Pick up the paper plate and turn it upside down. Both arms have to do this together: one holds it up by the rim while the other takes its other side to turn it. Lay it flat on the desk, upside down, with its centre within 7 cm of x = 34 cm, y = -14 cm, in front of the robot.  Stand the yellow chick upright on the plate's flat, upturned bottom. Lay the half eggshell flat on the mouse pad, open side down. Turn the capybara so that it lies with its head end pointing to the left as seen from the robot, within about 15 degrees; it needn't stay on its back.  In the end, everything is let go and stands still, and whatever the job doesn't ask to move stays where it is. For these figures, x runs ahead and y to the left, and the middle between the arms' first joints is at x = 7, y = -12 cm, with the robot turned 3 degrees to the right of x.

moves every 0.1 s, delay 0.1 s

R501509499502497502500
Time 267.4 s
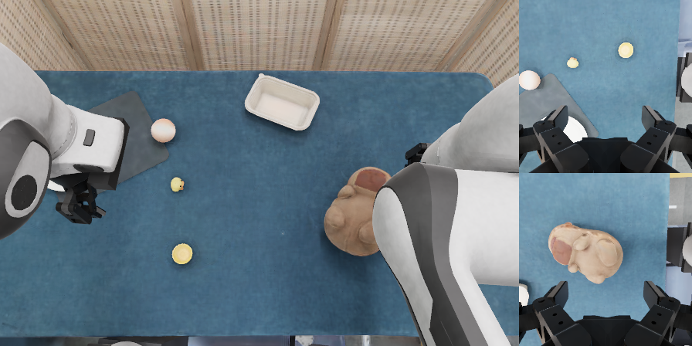C570 R560649284501600501492501400085e551566164 L437650293501600499493499400085e426565176

R502517498504495504500
R505538495509489508493
R506552494512484511493
R506556493513484512491
R506549495512486510495
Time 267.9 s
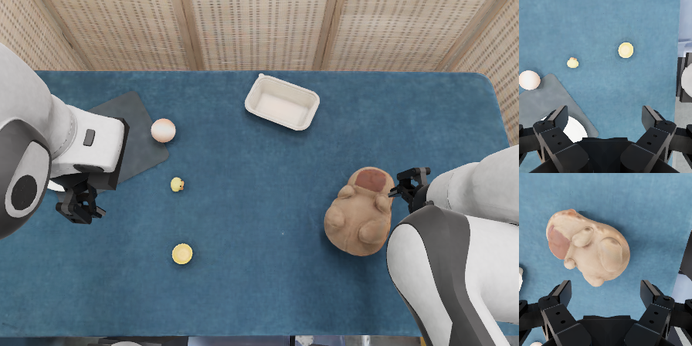C570 R562665282488598513510514402077e556568161 L437650293501600499493499400085e426565176

R503529498508491507500
R502519499505494505500
R501506502502497502500
R500502501
hold
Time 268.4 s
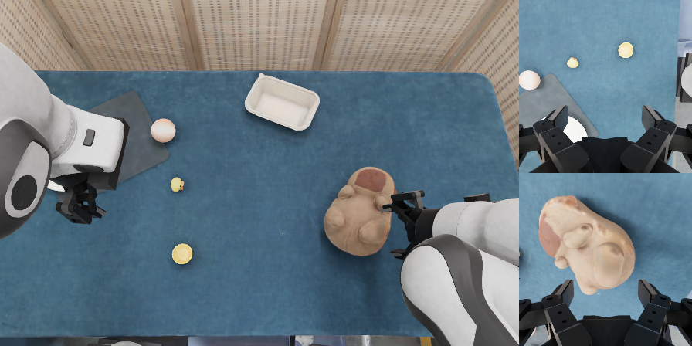C570 R564677281476595522520527406073e562568162 L437650293501600499493499400085e426565176

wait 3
R498508502
R497517503500499500500
R495529506
R494534508500498500500
R495527507500498500490
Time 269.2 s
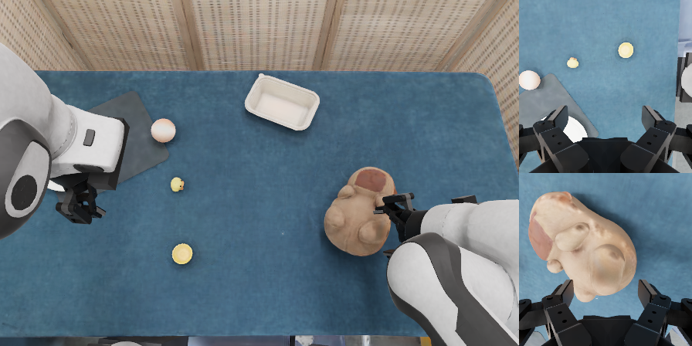C570 R562686282477595521522526406073e564564170 L437650293501600499493499400085e426565176

R496518506501500500490
R499507504501500501490
R499506501
R500503501500500500460
R501501501501500500460
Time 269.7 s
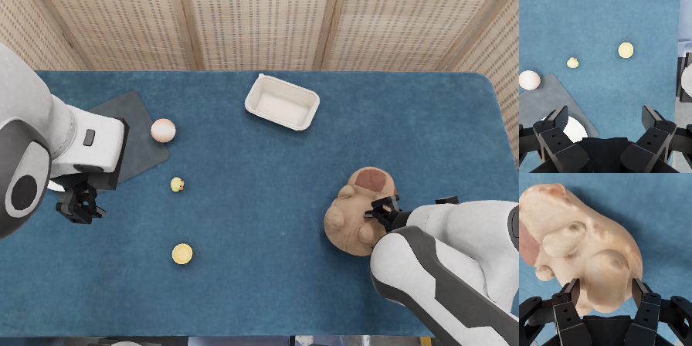C570 R560693283476595520523526406058e567561182 L437650293501600499493499400085e426565176

R501501500500500500460
R501501499500500500460
R501503498499500500460
R501503499499500500462
R501503499499500500462
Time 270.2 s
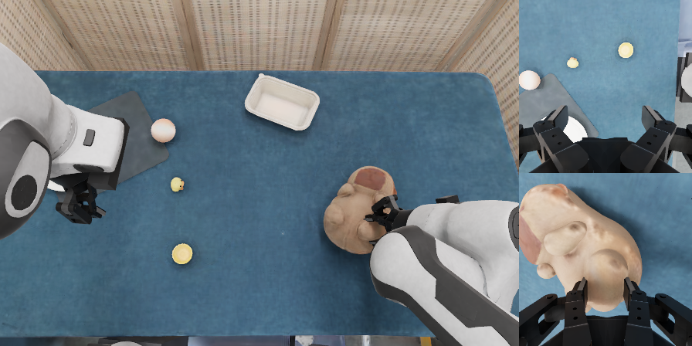C570 R560692284476595521523527406038e568561182 L437650293501600499493499400085e426565176

R501502499500500500462
R501502499
R501502499
R501502499
R500502499
R500502499
R500502499
R501502499
R504498501500494500490
R508494504500488500490
R515488510499477500490
R519484517499468500490
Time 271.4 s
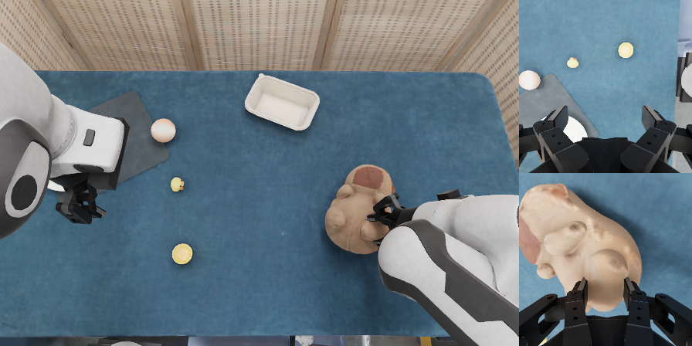C570 R562691285474595518536527411038e569561184 L437650293501600499493499400085e426565176

R522488522499466500490
R521495524500466500490
R518501524500466500490
R516499526499467501490
R515497529499467501490
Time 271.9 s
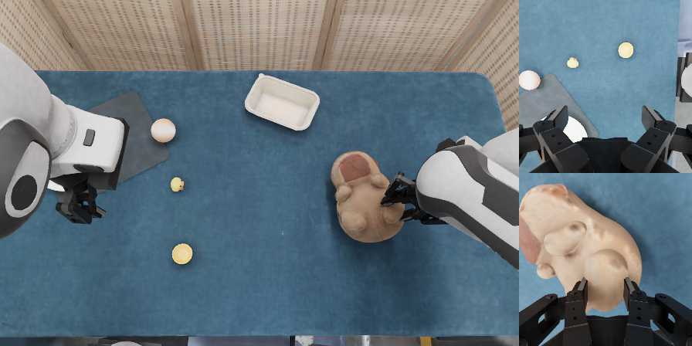C570 R572688295470595498583526451038e569559202 L437650293501600499493499400085e426565176

R514498530499466501490
R512499530500466501490
R510499530500467501490
R507498530500467501490
R504499529499466501490
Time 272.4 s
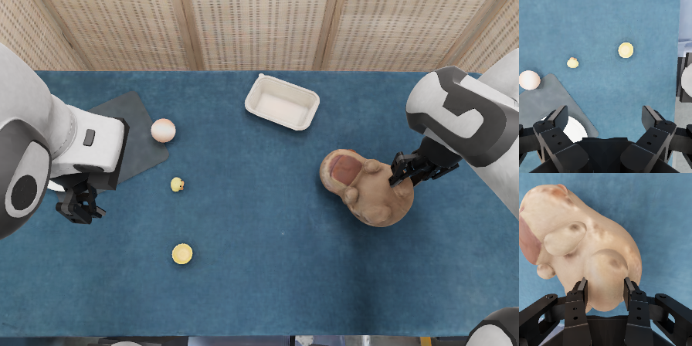C570 R579688310477595479596525511038e555562230 L437650293501600499493499400085e426565176

R502501527499468501490
R502502524499470500490
R502505518500476500490
R500507513500480500490
R500506507500487501490
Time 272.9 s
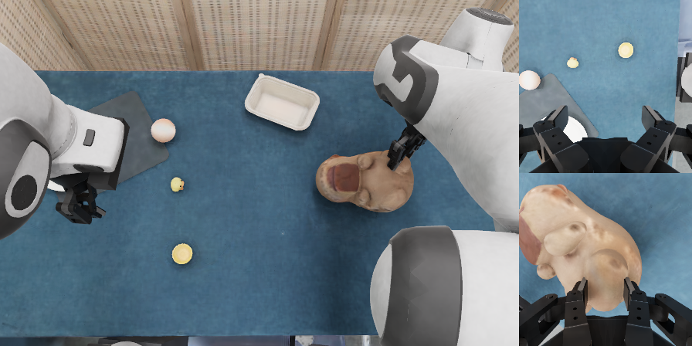C570 R579691322491595469576526560038e547569244 L437650293501600499493499400085e426565176

R500503506500492500490
R501502502500496500490
R501501501
hold
hold
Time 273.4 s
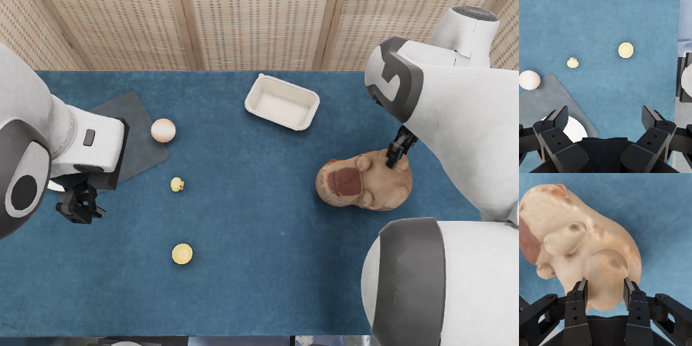C570 R579692323494595468569527567037e546571246 L437650293501600499493499400085e426565176

hold
R501501500
R501502500500500500514
R501502500500500500512
R501492503500500500536 L493505502499496498500
R500481505500500500530 L487509505497491496500
R498465507500504500530 L470521511494482492492
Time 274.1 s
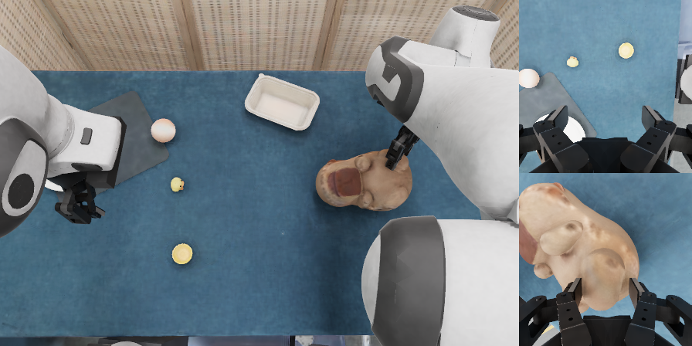C570 R580691324495595469569526567058e547571246 L436651293503600498497498400085e426565178

R498456505501507499520 L461528517492474489492
R494463495501519497513 L452533520492471487488
R487474485501531495500 L453532521492471487493
R482485477501538494500 L455531520491470487489
R482486476502542493500 L454532521491470487493
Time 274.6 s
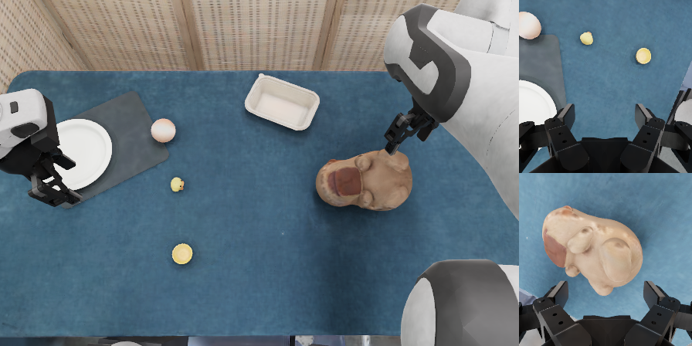C570 R576675323490596473591520537085e552565235 L413666301527596491544479413068e425559200

R482485475503543493500 L453533521491470487489
R484486476503540493500 L453532521491470486493
R488491484502525495500 L474517513495484492500
R487491483501527495500 L473517514495484492494
R486491483501536494500 L468521518492474489494
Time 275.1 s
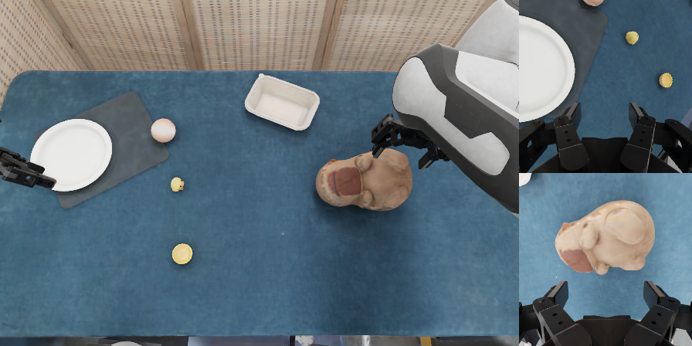C570 R568669312487598484596509472085e563559213 L392681310550587496573456447055e417561231

R488490484502525496500 L467522511495483491500
R488489481502527496500 L468524512495484492493
R489490482501537494500 L470519521493474489493
R487492485502525495500 L469519512496483492495
R487490481502527495500 L466526510495484491494
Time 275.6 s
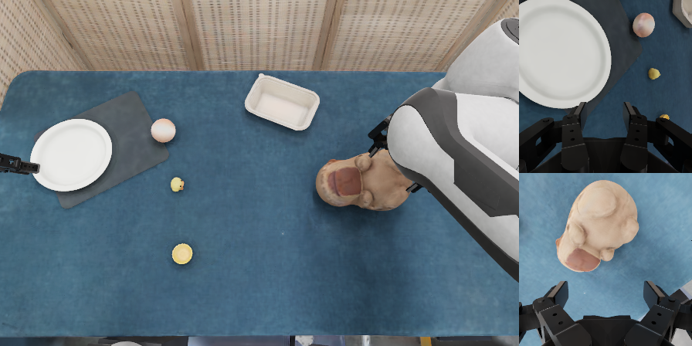C570 R562664304490599494565502424085e568559197 L374693316563577510578439485043e408570249

R489489480501540493500 L467520522492474489494
R484487477502539492500 L456528520493473488491
R482486477503536493500 L457531512494477489495
R492492484501524496500 L477514514496485493495
R496495491500513498500 L488505512497491496500
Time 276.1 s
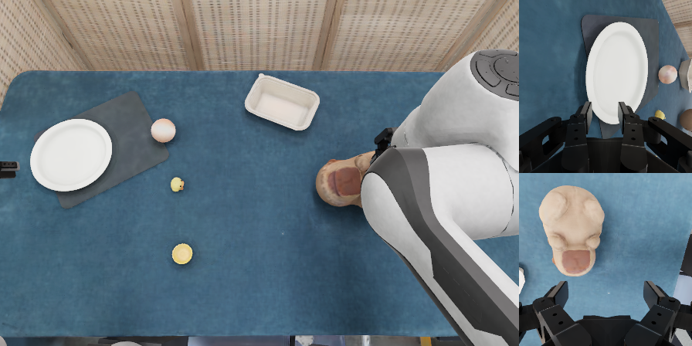C570 R555659295500600500507500400085e567561181 L355706324568567529563426523031e394586262

R498498497500506499500 L496503504498496498500
R499498498 L498503500
R499499498
R501499498
hold
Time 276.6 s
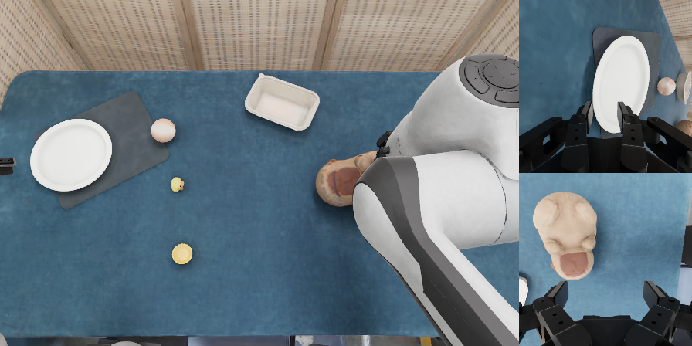C570 R554658294502600500498501400085e566561179 L353707325568566532560425528030e392588263

hold
hold
hold
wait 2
L504506502
L508511503
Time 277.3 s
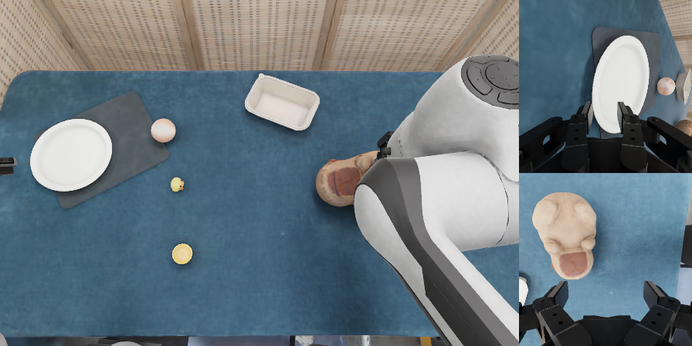C570 R554658293501600501498501400085e566561178 L353708326568566532560425528030e392588264

L513518506
L515521507
L514517507
L510512506
L505506504
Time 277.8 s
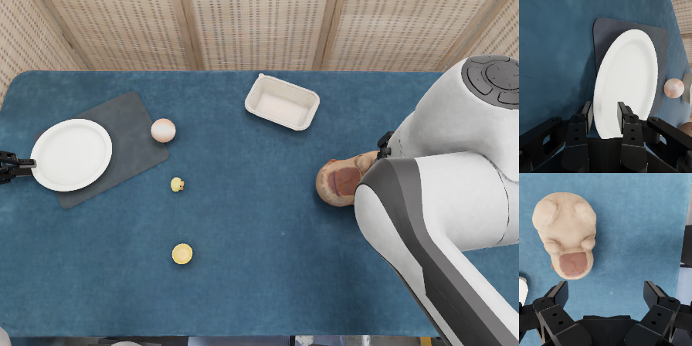C570 R554658293501600501498501400085e566561178 L360716328568566531560425529030e393591267

L503505502
L502503501500500500470
L501501501500500500470
L499500501501500501473
L499500501501500501482
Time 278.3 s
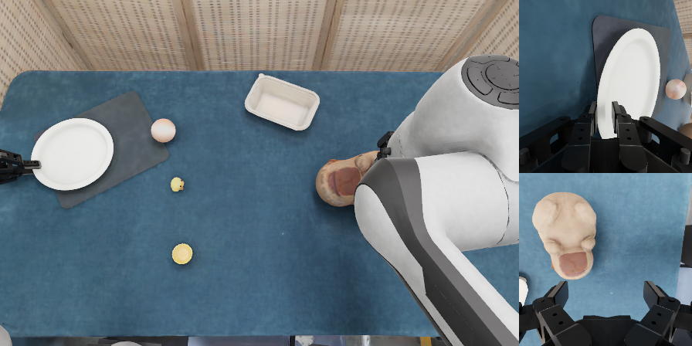C570 R554658293501600501498501400085e566561178 L362717329568566531560425528013e393592267

L500500500500499500491
L500501500500499500491
L500494500502500497491
L500488501503500495491
L502473499506500488491
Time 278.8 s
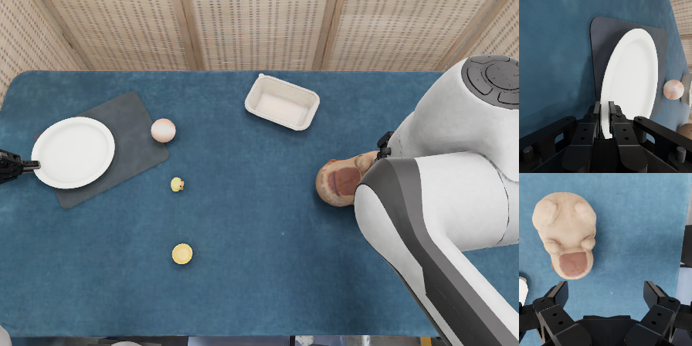C570 R554658293501600501498501400085e566561178 L362716329570564533558423527008e393591267

L504464498508501483492
R498501499497503503500 L520461491507503484493
R497502499495506505500 L533465486505505488494
R493504499490512511494 L553465483503508490494
R489506498486517515494 L556464481502508491494
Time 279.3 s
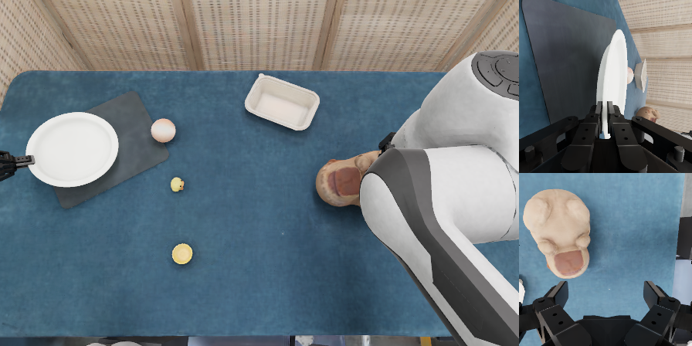C570 R553658292495600495491495401084e566561181 L372698325585541534538409516005e390587260

R488506498483519517491 L554466478502508493494
R488505499483520517494 L555467477503507493494
R487505498483520517491 L557471477502507494494
R488506498484520518495 L558475477502507494494
R488506498484521518491 L559479476501507495494
